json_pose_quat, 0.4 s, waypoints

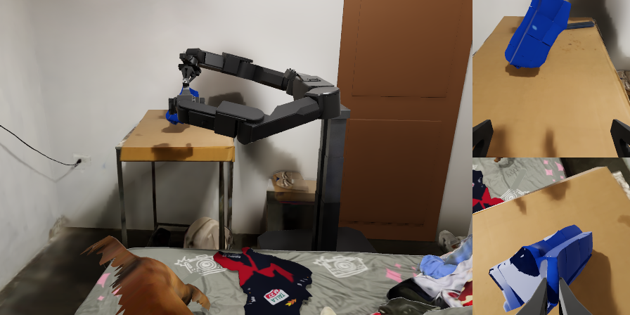R 551 -246 235, 25 64 -73, 90 -43 -7, 9. L 546 58 182, -4 -94 -35, -100 4 0, 100. Camera 530 1783 585, -10 -93 -34, -99 11 0
{"right": {"position": [0.551, -0.246, 0.235], "rotation": [0.222, -0.792, -0.488, -0.293], "gripper": 0.009}, "left": {"position": [0.546, 0.058, 0.182], "rotation": [0.411, 0.568, -0.592, 0.396], "gripper": 0.100}}

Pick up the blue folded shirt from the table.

{"right": {"position": [0.532, -0.185, 0.235], "rotation": [0.259, -0.717, -0.578, -0.291], "gripper": 0.000}}
